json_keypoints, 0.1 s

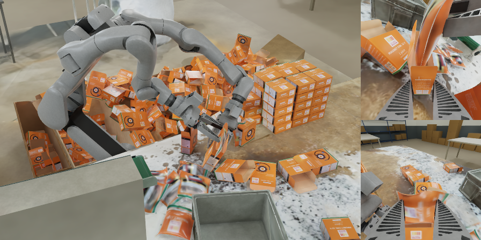R 554 -23 195, 82 12 -55, 14 -99 0, 78. L 526 35 65, -18 -77 -61, -90 -12 43, 51. Camera 908 -1462 1270, -28 78 -56, 94 34 0
{"right": {"points": [455.5, -36.9, 261.8, 547.5, 25.8, 195.6, 561.4, -70.8, 195.2]}, "left": {"points": [548.4, 127.5, 137.8, 494.6, 30.6, 79.7, 558.4, 39.4, 49.4]}}

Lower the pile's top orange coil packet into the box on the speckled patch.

{"right": {"points": [453.5, -24.5, 260.9, 546.2, 34.6, 194.8, 558.7, -55.1, 194.3]}, "left": {"points": [548.4, 127.7, 137.7, 496.0, 31.0, 78.9, 557.0, 39.5, 50.0]}}
